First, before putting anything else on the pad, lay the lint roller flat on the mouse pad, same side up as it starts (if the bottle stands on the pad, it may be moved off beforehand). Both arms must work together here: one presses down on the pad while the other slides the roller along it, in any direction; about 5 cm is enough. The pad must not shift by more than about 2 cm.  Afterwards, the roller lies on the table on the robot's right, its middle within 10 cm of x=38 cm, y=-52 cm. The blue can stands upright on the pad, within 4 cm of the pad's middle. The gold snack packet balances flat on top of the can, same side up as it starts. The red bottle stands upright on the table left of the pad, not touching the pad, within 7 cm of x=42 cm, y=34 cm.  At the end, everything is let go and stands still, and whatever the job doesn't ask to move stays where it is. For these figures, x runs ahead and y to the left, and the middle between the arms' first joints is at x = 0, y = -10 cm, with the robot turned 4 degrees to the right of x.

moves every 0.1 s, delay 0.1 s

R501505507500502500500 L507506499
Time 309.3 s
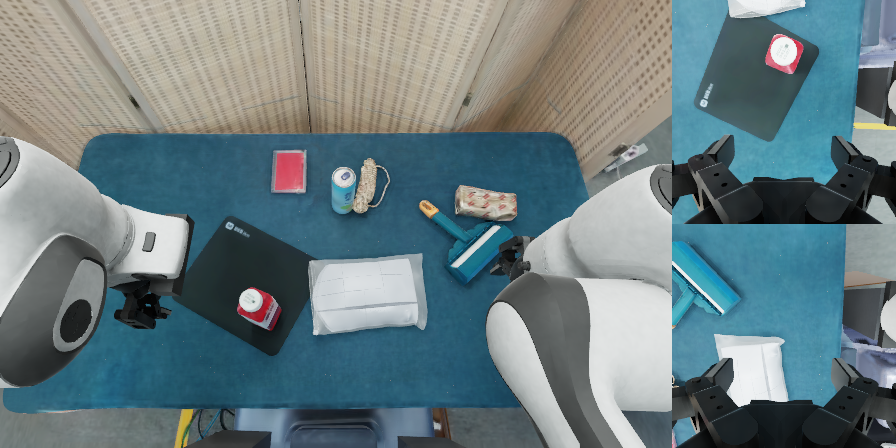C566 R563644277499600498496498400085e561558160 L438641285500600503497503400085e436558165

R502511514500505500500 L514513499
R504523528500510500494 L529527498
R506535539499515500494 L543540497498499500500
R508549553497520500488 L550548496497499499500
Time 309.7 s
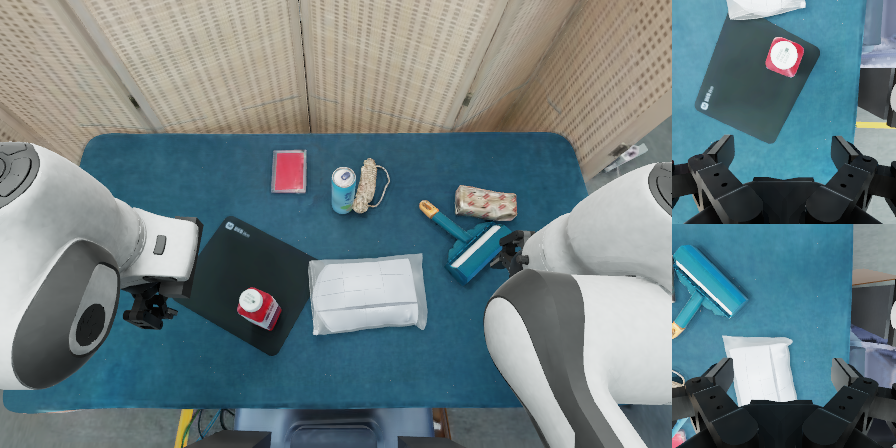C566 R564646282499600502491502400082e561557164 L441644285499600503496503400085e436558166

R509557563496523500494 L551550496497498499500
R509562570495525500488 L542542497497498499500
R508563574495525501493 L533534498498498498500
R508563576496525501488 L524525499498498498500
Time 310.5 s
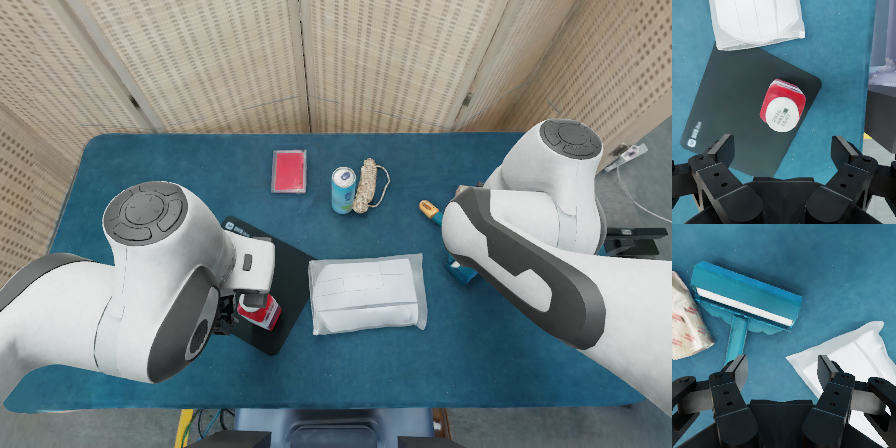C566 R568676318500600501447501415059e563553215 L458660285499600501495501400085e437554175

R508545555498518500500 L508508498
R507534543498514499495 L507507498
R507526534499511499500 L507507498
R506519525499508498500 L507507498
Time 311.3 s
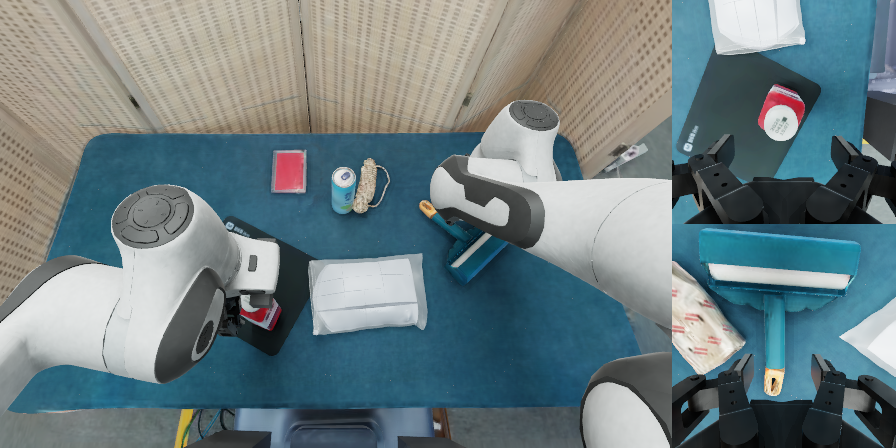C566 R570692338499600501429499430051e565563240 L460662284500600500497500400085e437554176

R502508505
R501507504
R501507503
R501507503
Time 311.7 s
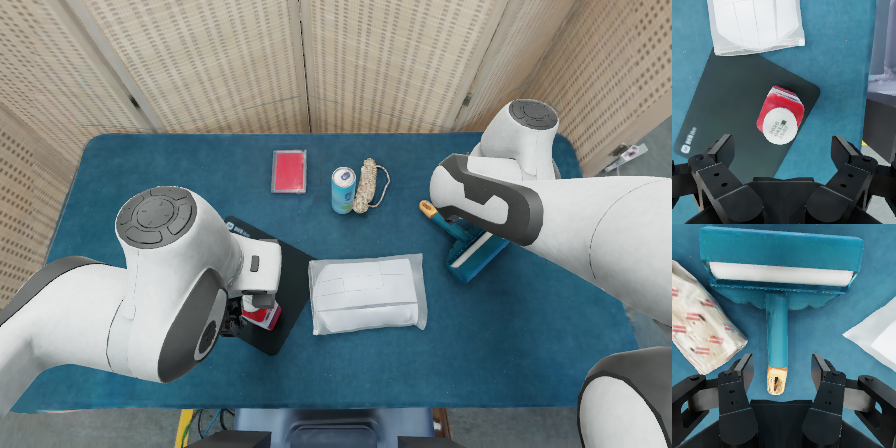C566 R570692339499600501428500431051e565563241 L461663284500600500498500400085e437554177

R501507503
R501506503
R500505502
R500502501
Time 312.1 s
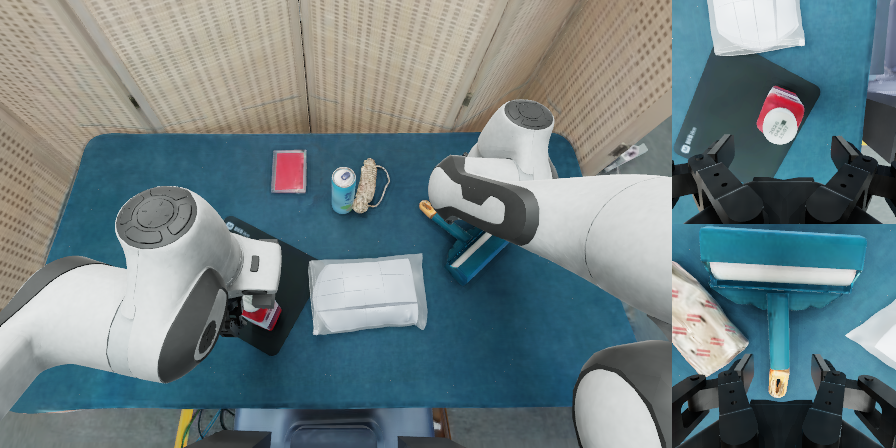C566 R570693339500600500427500432051e565564242 L461663284500600500498500400085e437554177

hold
R501498499
R501498499
R500498498
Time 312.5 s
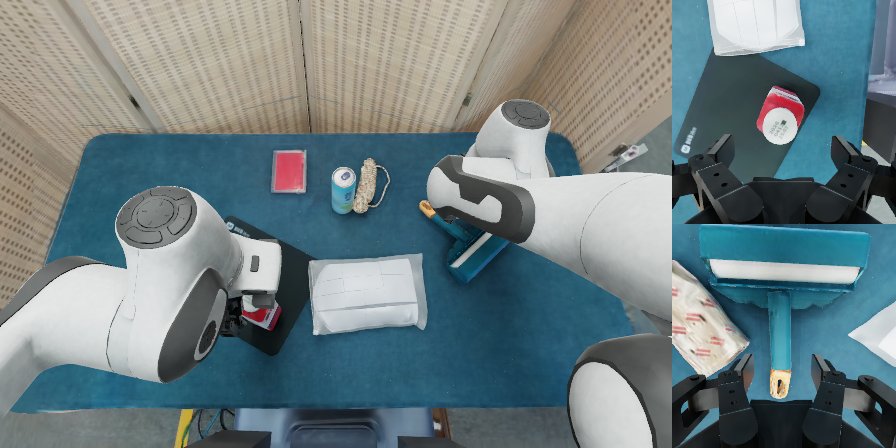C566 R570694340501600500427500432051e565565243 L461662284500600500498500400085e437554177

R500498498
R499498498
R499498498
R499498498
R500498498
R500498499
R500498499
R500498499
R500498499
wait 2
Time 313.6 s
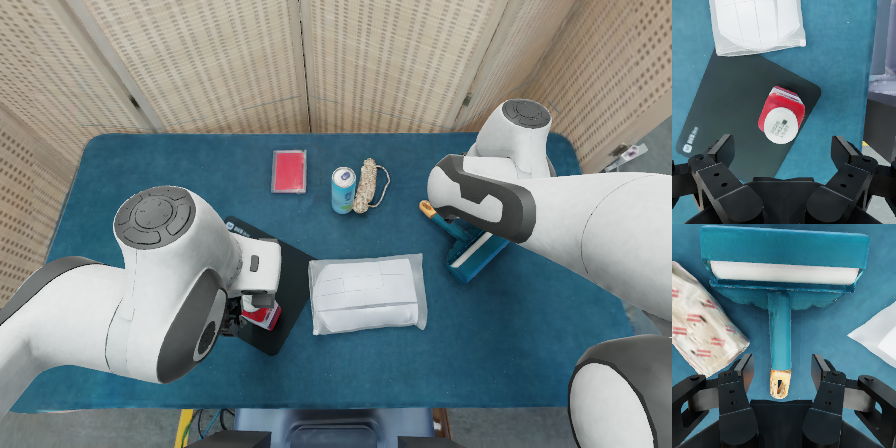C566 R570694340501600500427500432051e565565242 L461662284500600500498500400085e436554176

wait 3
R502508497 L500508500
R505516496 L500516500
R508528494500499500493 L501526501
R511539495501499500493 L502534503
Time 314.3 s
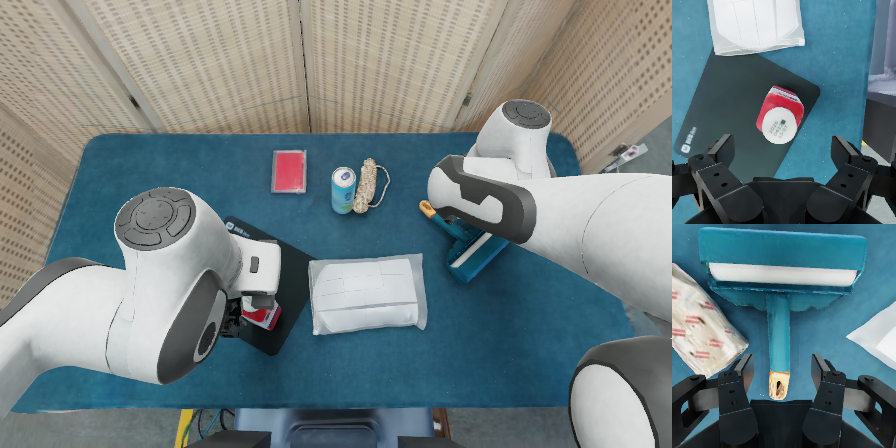C566 R570694339501600499427500432051e565565243 L461663284500600500498500400085e437554177

R511546498501499500493 L503532504
R509549501 L504528505
R506541503 L504521505
R504532505 L504517505
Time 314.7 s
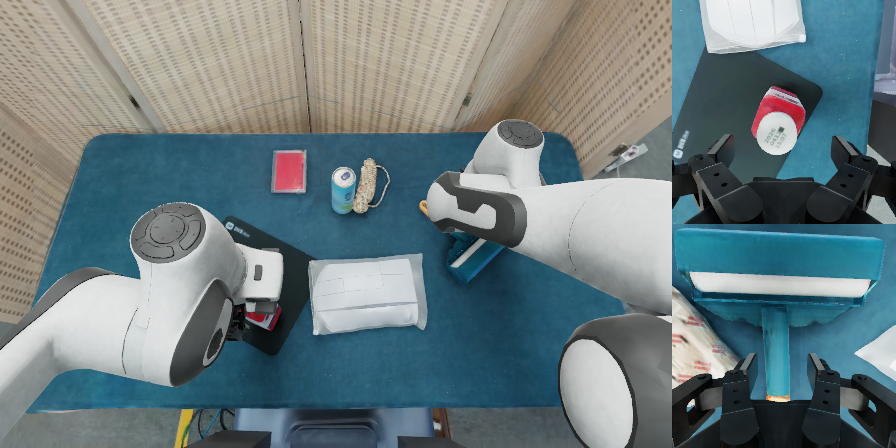C566 R572706336501600498426499432044e566568247 L460671284500600500497500400085e437552181

R504522506 L503513505
R504516507 L503510504
R504511508 L503508504
R504509508 L503507504
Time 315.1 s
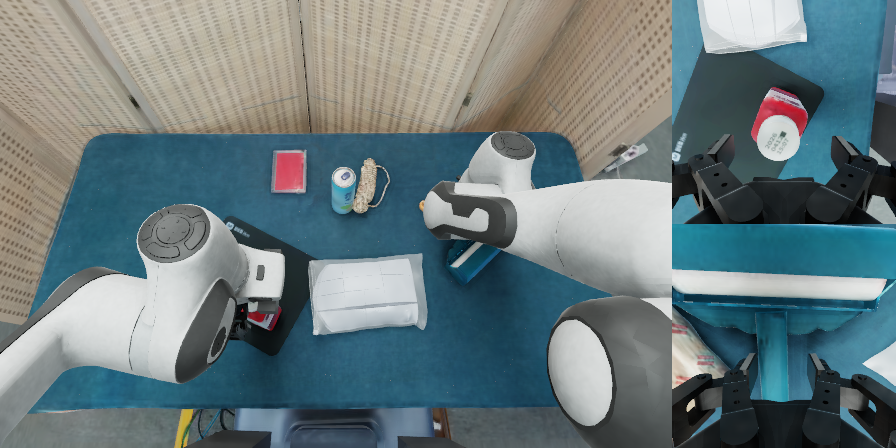C566 R572710336501600498426499432044e566570250 L461672284500600499497499400085e438552183

R504508508 L503507504
R504508508 L503507503
R504508508 L502507503
R504508507 L501506502
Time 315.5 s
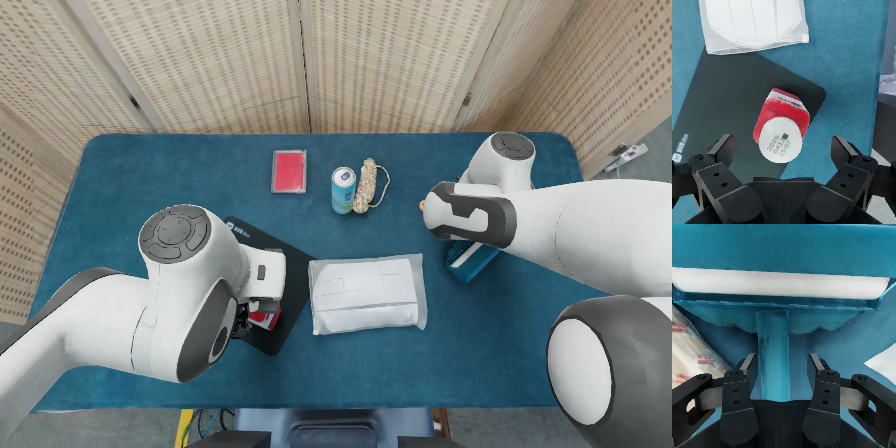C566 R572710336501600499427500432044e566571250 L461673284500600500497500400085e438552183

R504507505501499501460 L501503501500500500460
R503504504501500501460 L500501501500500500460
R501501502501500501460 L500499500500500500460
R498499501500500501470 L500498500500500500460
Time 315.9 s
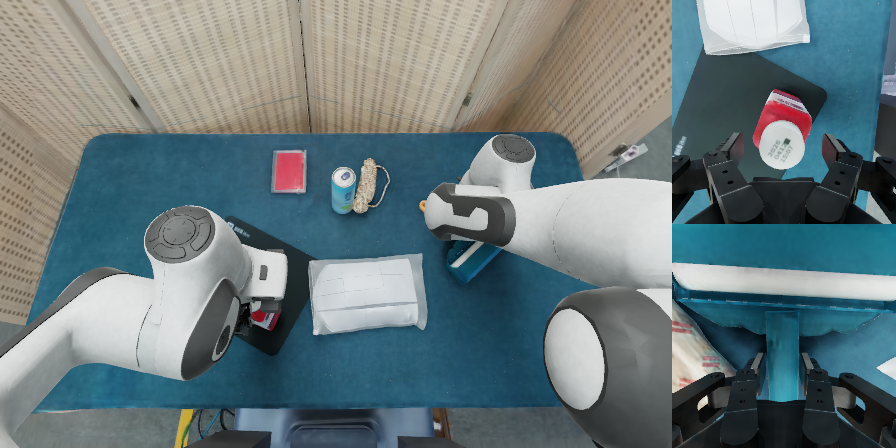C566 R574713338501600500428500431028e567572252 L461674285500600500497500400062e438551185

R497498500500500501474 L500497500500500500460
R497498500500501501474 L500498500500500500460
R497498500500501501474 L500498500500500501463
R498498500 L500498500500500501463
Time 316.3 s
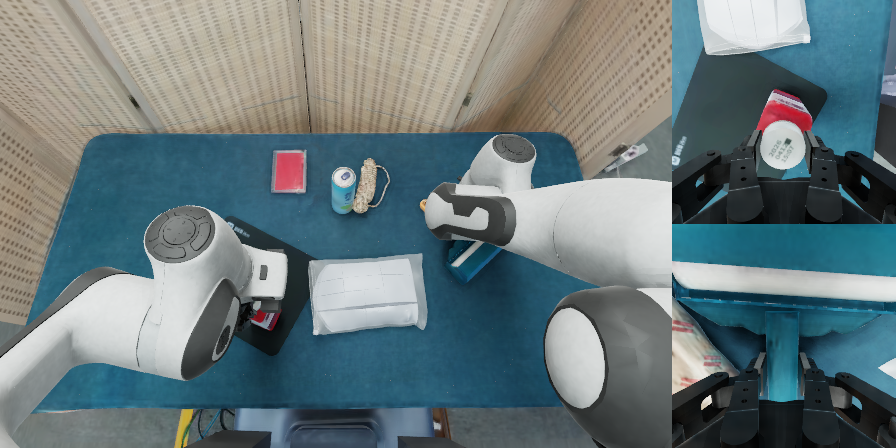C566 R574713338501600500428500431026e567572252 L461674285500600500497500400037e438551185

R498498499 L500498500500500500463
R499499499 L499498500
R499499499 L499498500
R499499499 L499498500
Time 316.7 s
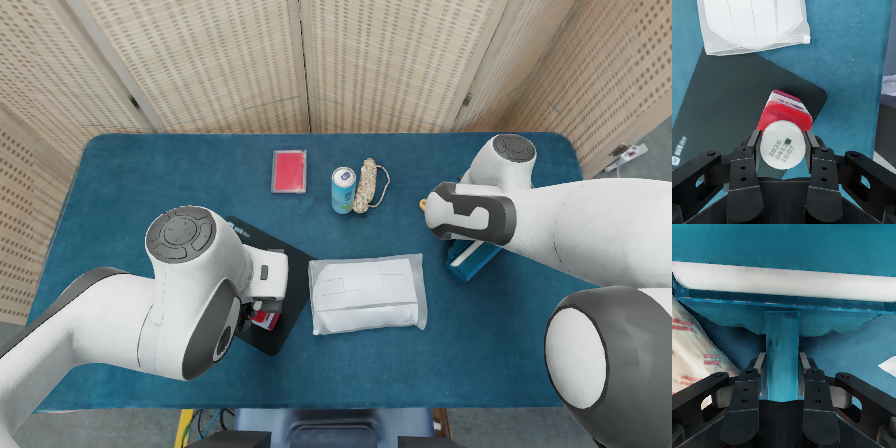C566 R574712338500600500427500431026e567572252 L462674285500600500497500400037e438551185

R499499498 L499498500
R499491498 L499491500
R499483498 L499485500
R499472498 L499481500
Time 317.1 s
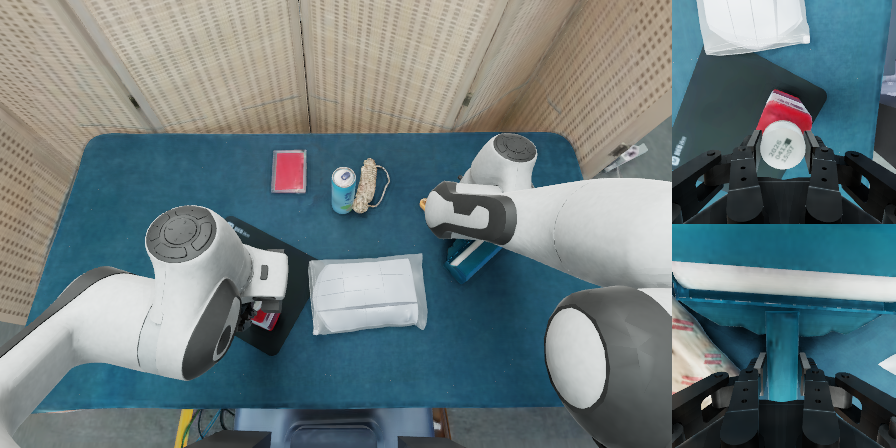C566 R573712339500600500427500432026e567572251 L462674285500600499497499400037e438551185

R500465497 L499479501
R500463497 L499479502
R501467496 L498482502
R501473495 L498485501
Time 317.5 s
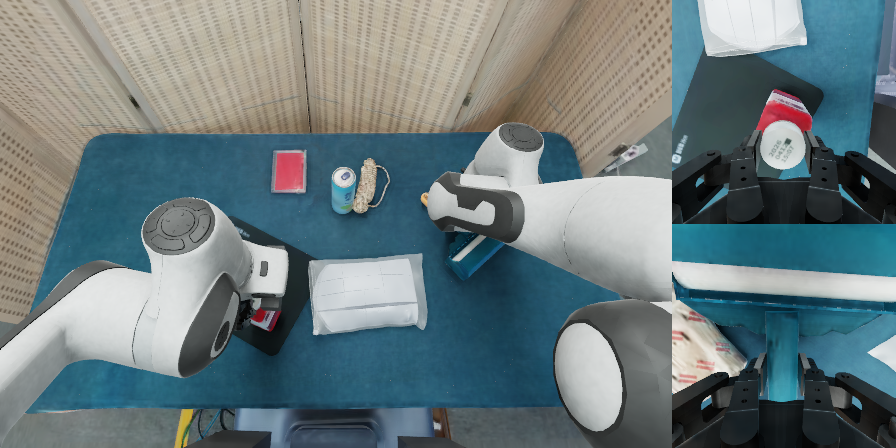C566 R573705339500600500427500432026e567569248 L462671285500600498497498400037e438552183

R501478494 L498487501
R501483493 L498488501
R501484493 L498489501
R501485493 L498489502
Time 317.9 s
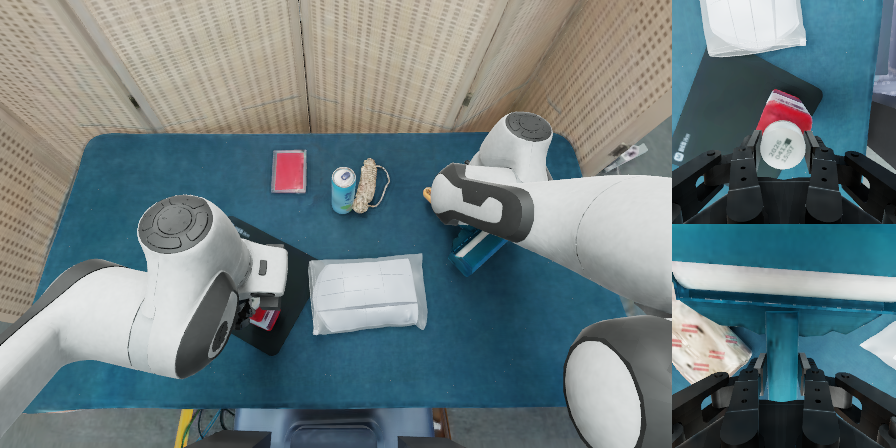C566 R573700340500600500427500432026e566567245 L462669284500600499497499400037e438552182

R501485493 L498490502
R501484493 L498491502
R501486493 L498491501
R501489493 L497491501
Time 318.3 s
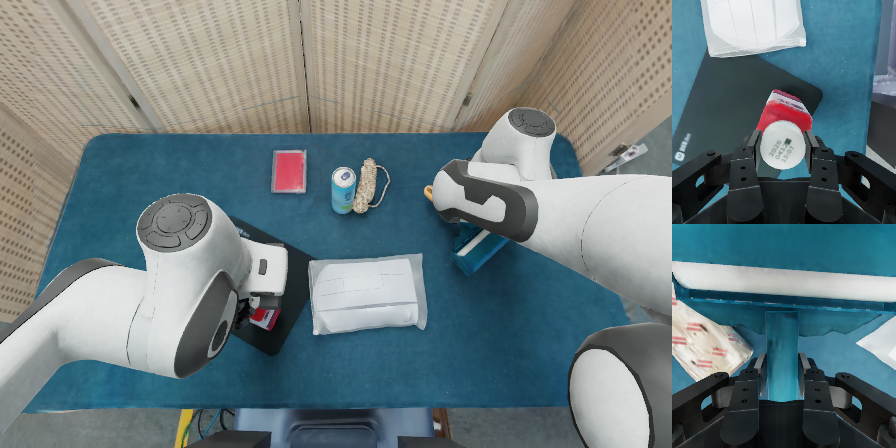C566 R573697340500600500427500432026e566566244 L462668285500600499497499400037e437552181

R501491493 L498492501
R500493493 L498494501
R501495494 L499497500
R501496495
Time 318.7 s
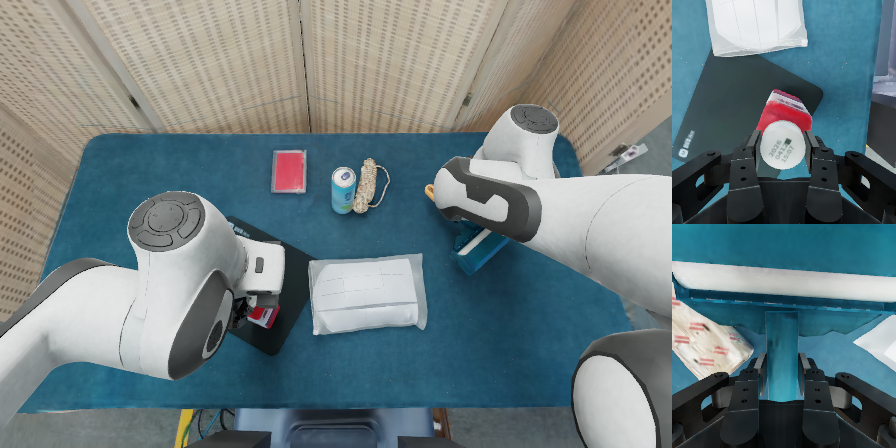C566 R573695339500600500427500432026e566565243 L461666285500600500498500400037e437553180

R501498496 L500502500
R501499497 L500503500
L500503500
L500503500
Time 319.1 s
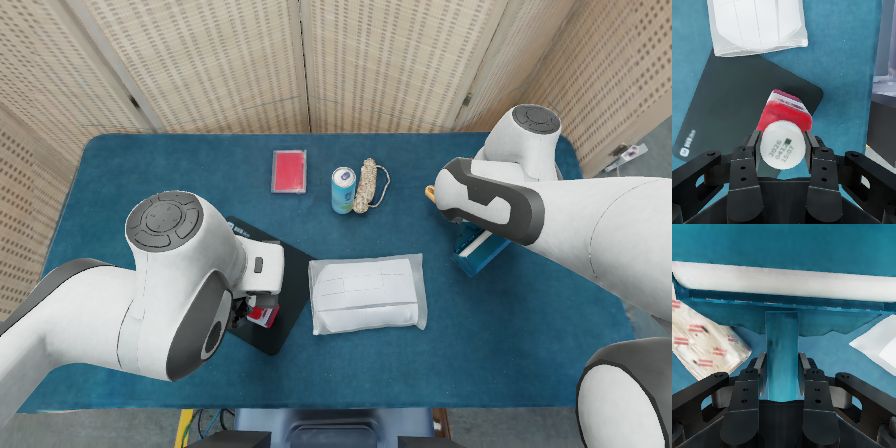C566 R573694338500600500427500432026e566564242 L461666285500600500498500400037e437553179

L500503500
L500503500
L500503500
L500502500
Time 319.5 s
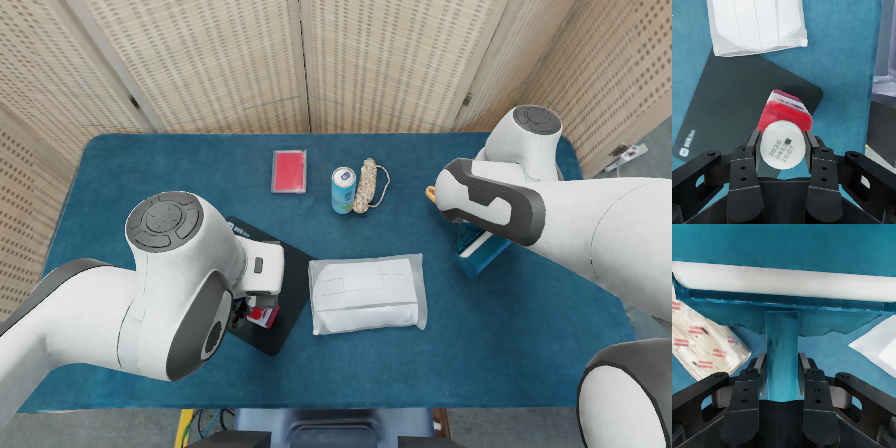C566 R573695338500600500427500432026e566564242 L461666285500600500498500400037e437553179

L500502501
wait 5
L500500502
hold
hold
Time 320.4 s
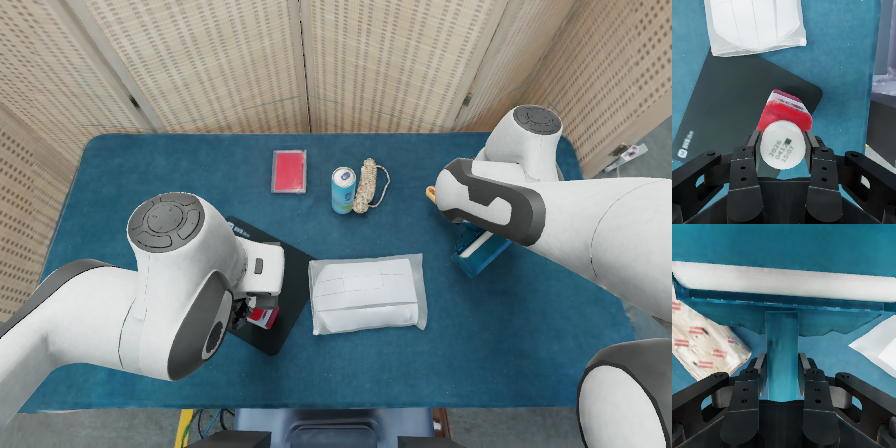C566 R573695338500600500427500432026e566564242 L461666285500600500497500400037e437553180

hold
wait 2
R498492501 L491499503
R496482500 L481499505
R481470495500498499490 L461498510
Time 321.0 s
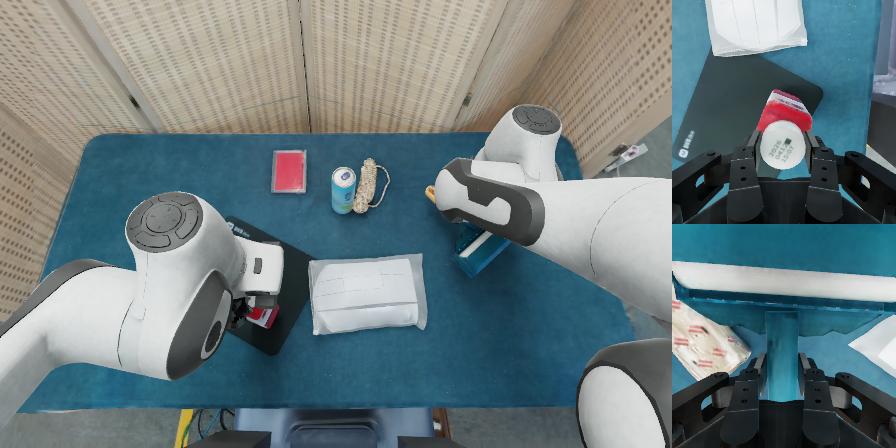C566 R573694338500600500427500431026e566564241 L461666285501600500497500400037e437553180

R466460489500495499490 L443498514
R445458481499493500490 L426498517
R430460473499492500490 L416498519
R421469467499493499490 L412497521
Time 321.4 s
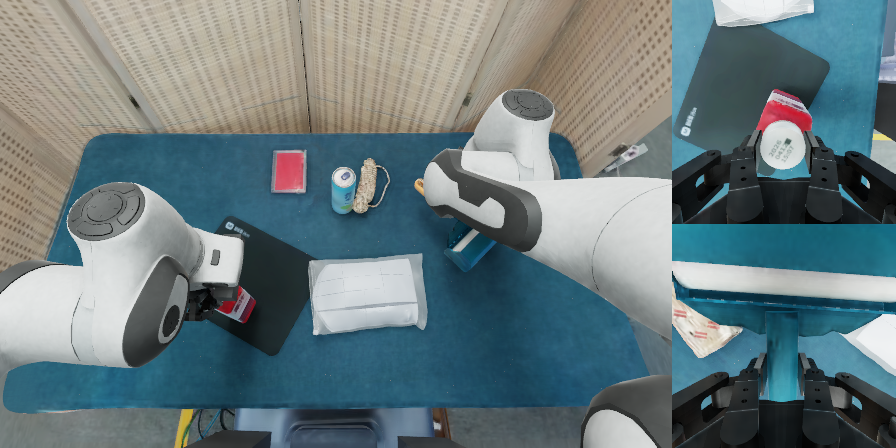C566 R563684338500600501432500427026e563561236 L444666288501600500497500400037e436552181

R418477463499494499490 L412497523
R419484462498494499490 L413498525
R422487463498494498490 L413499526
R425488465499494498490 L415501526
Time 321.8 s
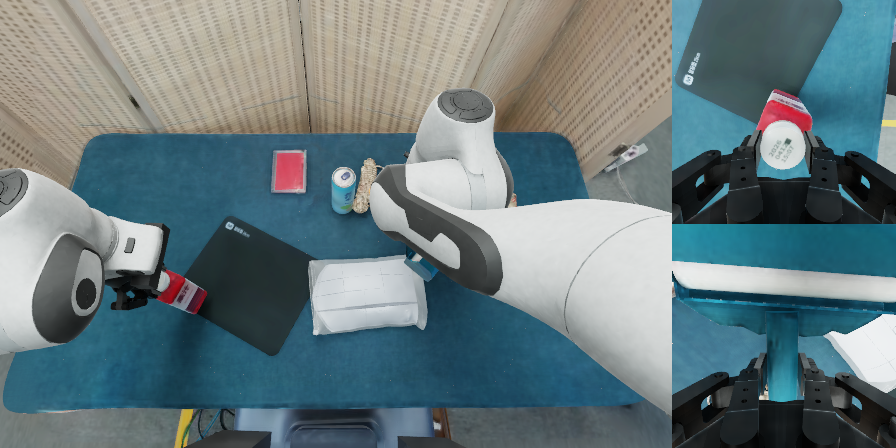C566 R536677329499600501439500421026e557556227 L416665293502600501497501400037e435551186

R426487468499494498490 L416504526
R426487468499493498490 L429509523
R426486469499493498490 L440513520
R426486471499493498490 L464515515
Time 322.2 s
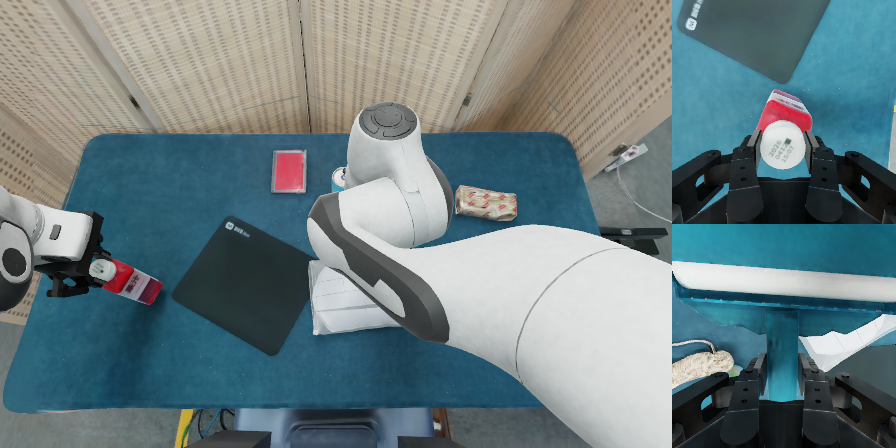C566 R511674320498600500447499415026e553555223 L391666298501600501498501400037e431550198

R425485473500494497490 L483515510
R425484476500493497490 L497512507
R424485477500493497490 L503508504
R422492479499492498490 L504506503
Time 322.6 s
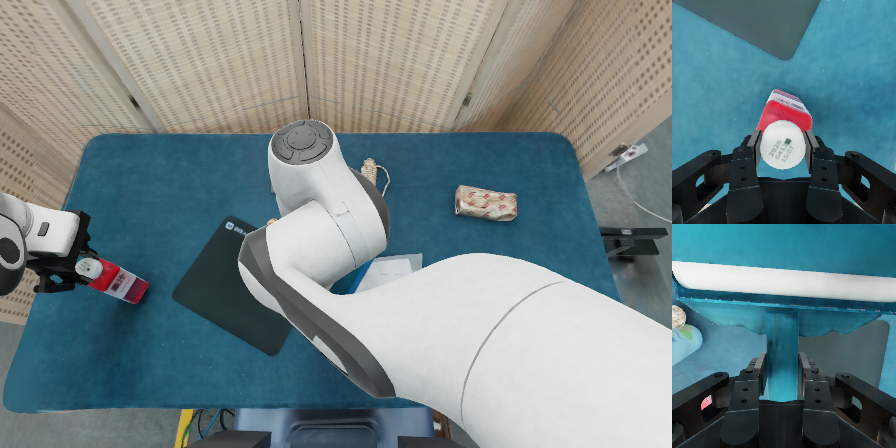C566 R483668308499600501457500410026e547555221 L383672300500600499497499400037e429551207

R421500482499492498490 L505505503
R428516486498492498490 L505505503
R435529489498492498490 L506507502
R449541494498496498490 L506505502
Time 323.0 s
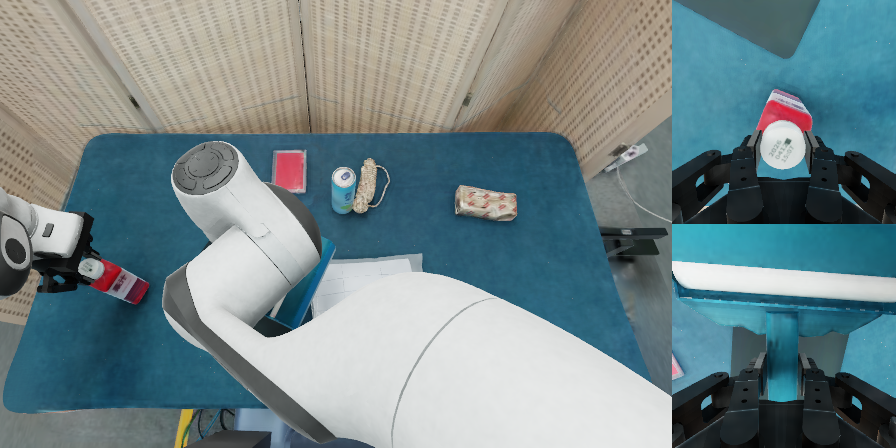C566 R463667300499600502466501406026e543557223 L383674300499600499497499400037e429551209

R459547498 L507503501
R468551501 L507502501
R473553502 L507502501
R479554503 L507502501501500499535
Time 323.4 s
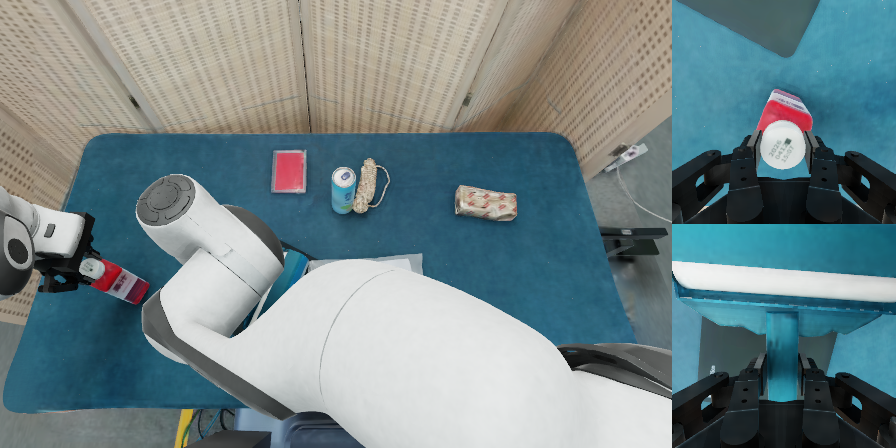C566 R452680297500600500470500405026e535563231 L383674300499600499497499400037e429551209

R483554504 L507502501501500499535
R487555504 L507502500501500499535
R490555505 L507502500501500499529
R492549505 L507502498500500498517
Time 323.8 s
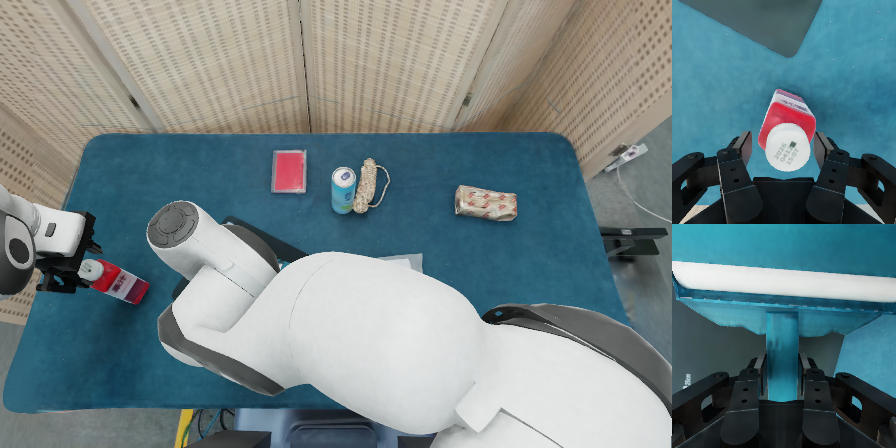C566 R448696296500600500470500405026e530570238 L383674301499600500497500400061e429551209

R493543505 L505502497500500499505
R494530506 L502492497
R494519506 L501481497
R494512505 L505463502499499499500
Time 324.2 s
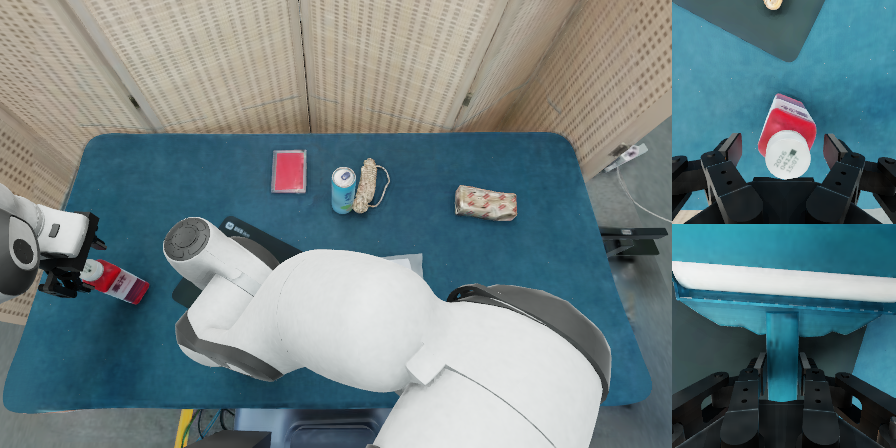C566 R448709296501600499470500405026e526575243 L384675301500600500497500400072e429551209

R495509505 L510448506
R495510504 L526449522492499493478
R496511504 L541458537486498488478
R496510504 L554478551483498486464
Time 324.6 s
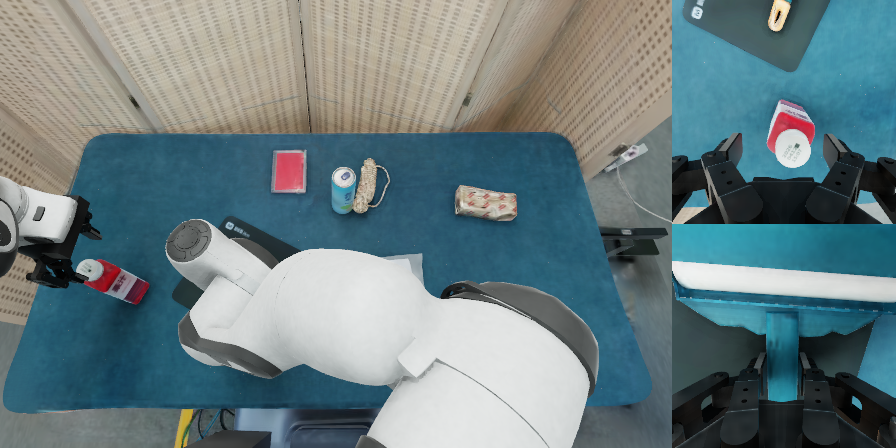C566 R447711296500600500470500405026e525577244 L389663304505600498496498400065e430551207

R495508504 L558498563482499487479
R495506504 L557520567479499486466
R495505504 L555533566476498485478
R495504504 L545540557476498485464
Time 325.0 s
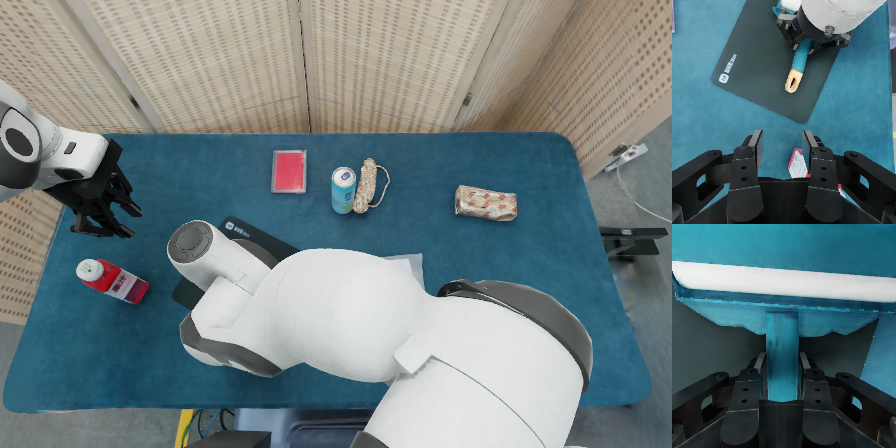C566 R447712296501600499470500405026e524578244 L410659319523596484492486401029e430554223

R496504503 L536543549477498486479
R496504503 L525541537483498492484
R497504502 L517536528489498496500
R497503501 L513532519494498499500
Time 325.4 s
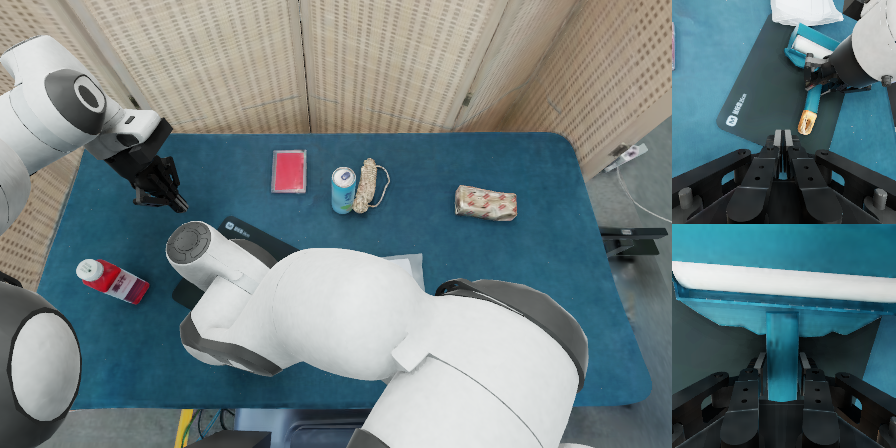C566 R447712297501600500468501405026e524578245 L423673333537587468488470405002e430566248

R498503501 L512528512496497501500
R498503500 L510529509497497502499
R498503500 L509532507498497502499
R498503500 L507537505498497502499
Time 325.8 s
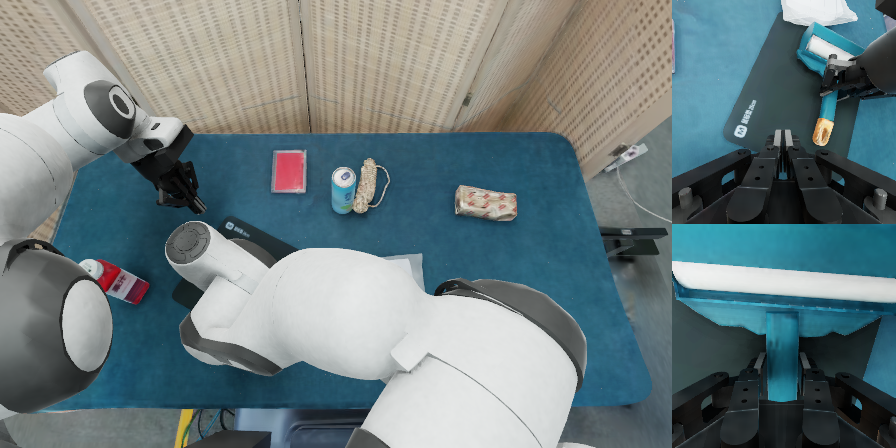C566 R447712297501600501468501405026e524578245 L428683336538586465487468406002e430572256

R498503500 L507540503498497502499
R498503500 L505543500498497502499
R498503500 L505543497498498502499
R498503500 L504543496498498502499
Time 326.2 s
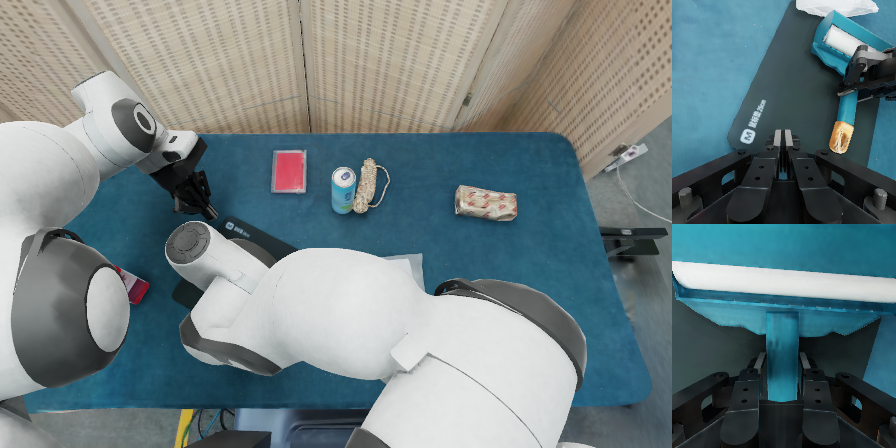C566 R447712297501600501468501405026e524578245 L430695337538586466488467406002e430576260

R498503500 L503542495
R498502500 L502537496
R498502500 L502532496
R498502500 L501523497
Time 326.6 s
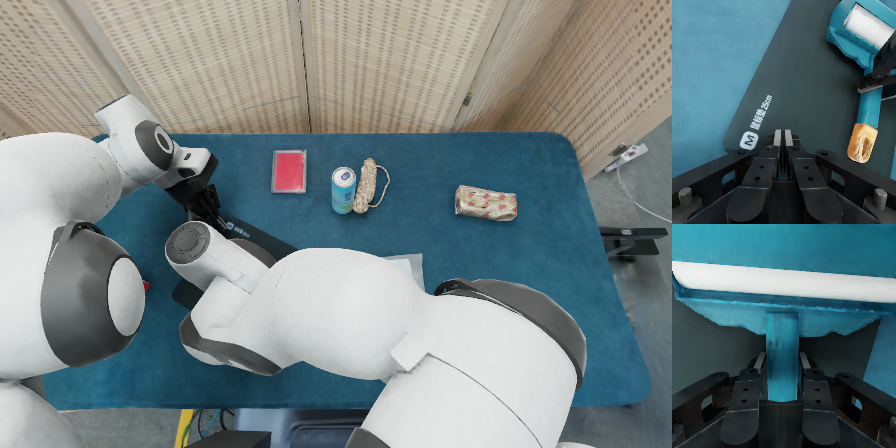C566 R447712297501600501468501405026e524578245 L432707336538586465490466406002e430581264

R499503500 L500516498
R499503500 L499512499
R499502500 L499510499
R499502500 L500511499
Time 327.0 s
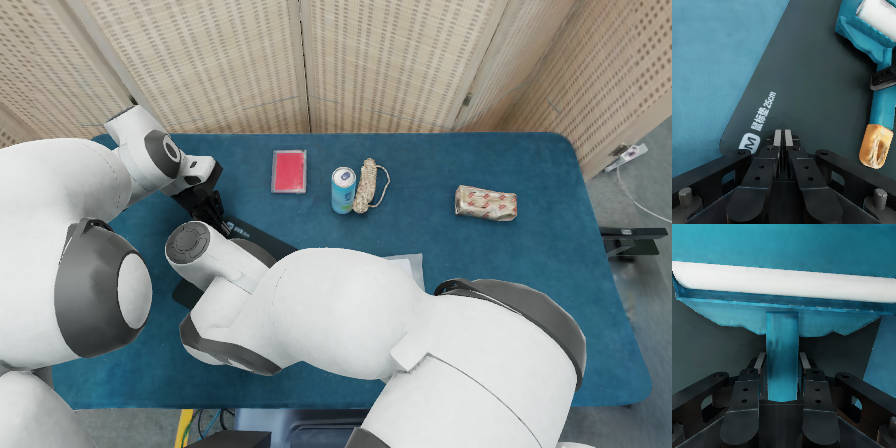C566 R447712297501600501468501405026e524578245 L433713335538586465490466406002e430583266

R499502500 L500512499
R499502500 L500512499
R499502500 L500513499
R499502500 L499510499
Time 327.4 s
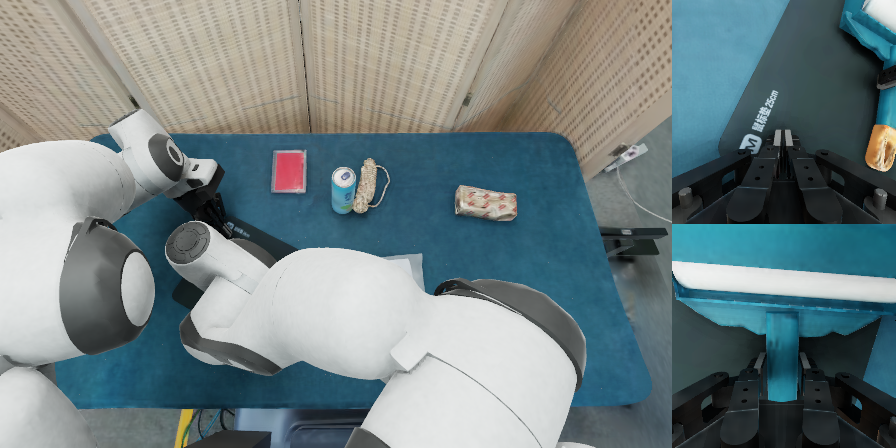C566 R447712297501600501468501405026e524578245 L433715335538586465490466406002e430584266

R499502500 L499510499
R499502500 L499510499
R499502500 L499509499
R499502500 L499509499
R499502500 L499509499
R499502500 L499509499
R499502500 L499509499
R497502505 L499509499
R496503511 L499509499
R494503517 L499509499
R494503521 L499509499
R495505523 L499509499
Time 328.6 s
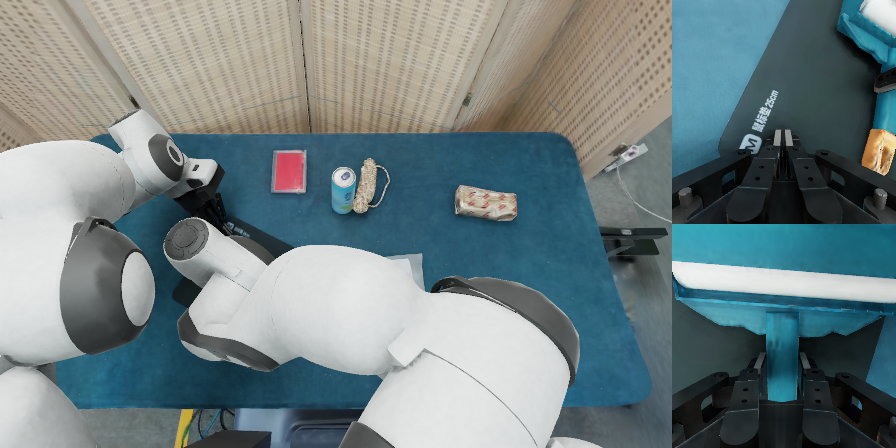C566 R445712299500600501467501406026e523580246 L433715335538586465490466406002e430584266

R497506524 L499509499
R497504525 L499509499
R498503527 L499509499
R498500529499497500490e498515512 L499509499
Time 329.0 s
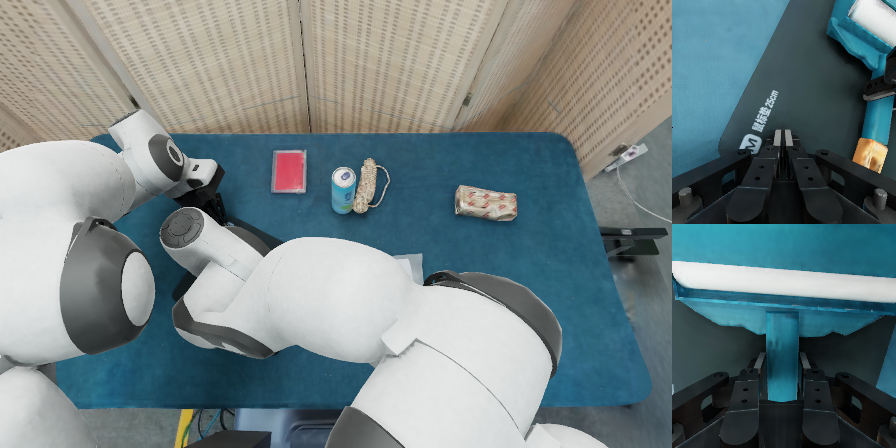C566 R443712303500600501466501406026e522583248 L433715335538586465490466406002e430584266

R497502533499497500490 L499509499
R499502525499497500490 L499509499
R500503519498497500490 L499509499
R501504515498497500490 L499509499
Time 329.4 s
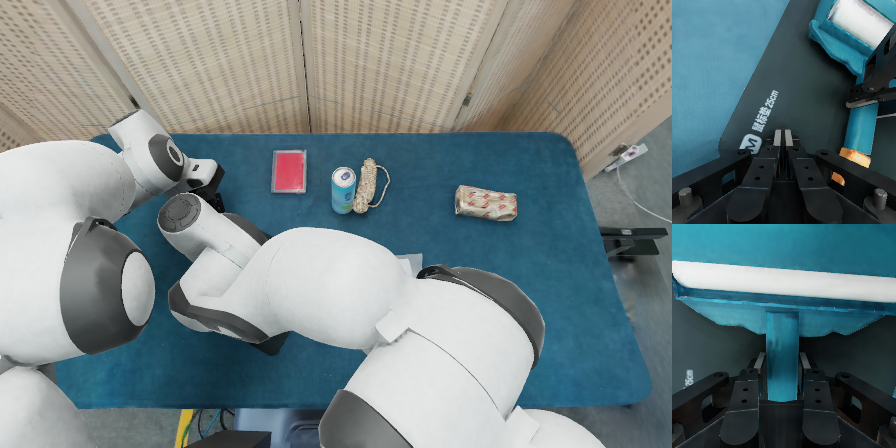C566 R441713310500600502465502406026e521586250 L433715335538586465490466406002e430584266

R502503515498496500490 L499509499
R502502515498496500490 L499509499
R502501515499497501490 L499509499
R502501516499497501490 L499509499
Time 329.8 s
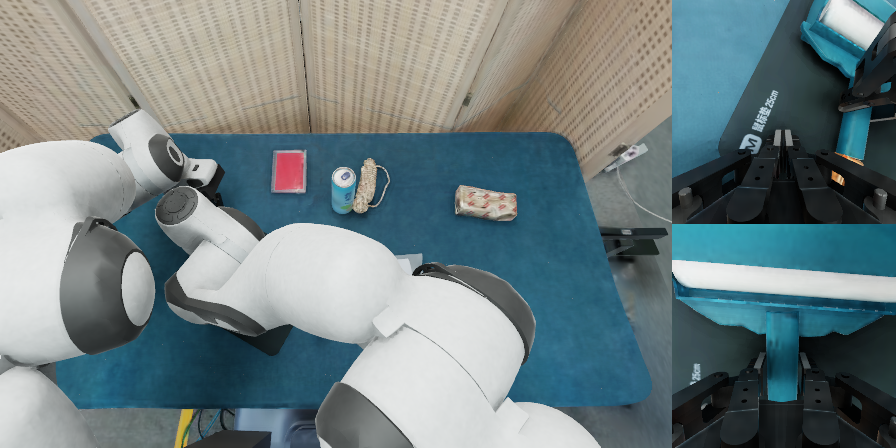C566 R440713313501600501466501406026e520588251 L433715335538586465490466406002e430584266

R503501514499497501490 L499509499
R503501511498497500490 L499509499
R504501508498497500490 L499509499
R505501506498496500490 L499509499
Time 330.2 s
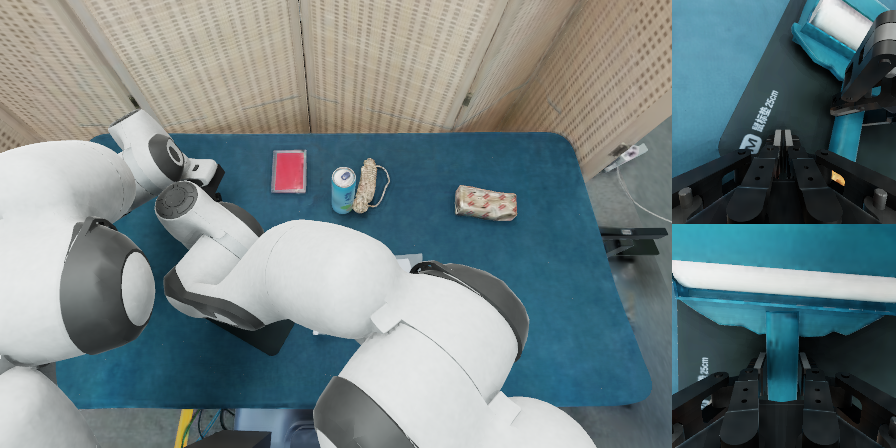C566 R439713316501600502465502406026e520590252 L433715335538586465490466406002e430584266

R505501504498496500490 L499509499
R500500500500500500490 L499509499
R500500500 L499509499
L499509499
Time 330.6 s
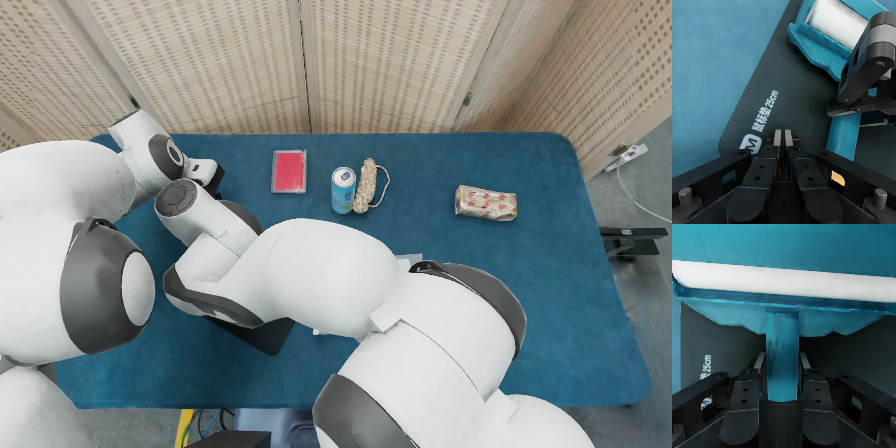C566 R439713316501600502466502406026e520590252 L433715335538586465490466406002e430584266

L499509499
L499509499
L499509499
L499509499
L499509499
L499509499
L499509499
L499509499
L499509499
R500490499 L497500501500500501514
R500481499 L495492504501500502500
R503460499 L490474508503500504509
R506439497 L485456513505500505500
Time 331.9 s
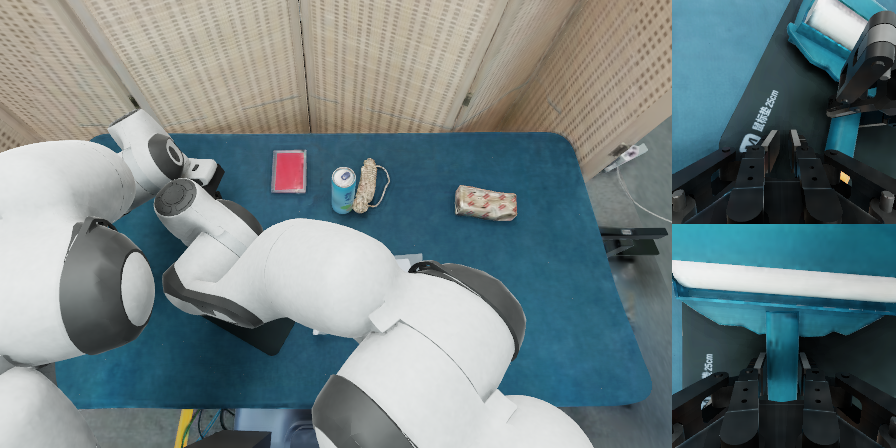C566 R439712317501600502466502406026e520590252 L433715335537586466490467406014e430583266

R522420492 L476434506506500508507
R537408486 L467419497508500511511
R561417479498501500490 L460417473507500513521
R582431472497502500490 L457422451506499513511
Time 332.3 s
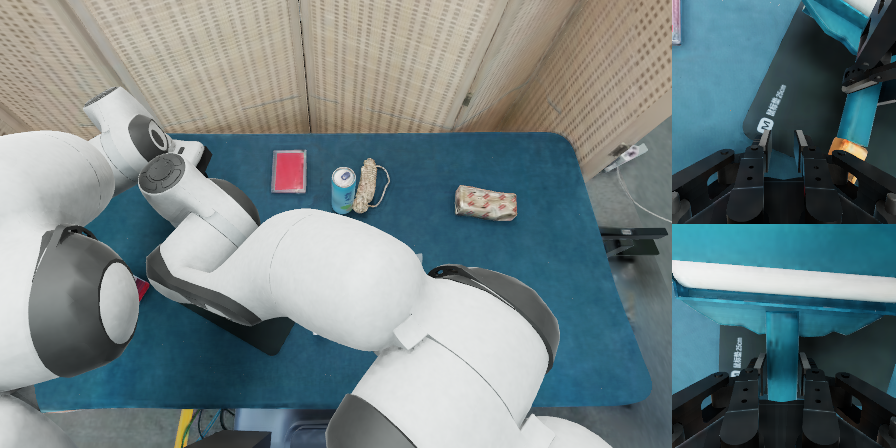C566 R441694320500600504463504407026e524582248 L427700340533591474491475404022e431576259

R598455466497503499490 L457434432505498512518
R611472468498505498490 L454445417504499512510
R612484467498505499490 L455452414505498511518
R607490465499504500490 L459454416506498511510
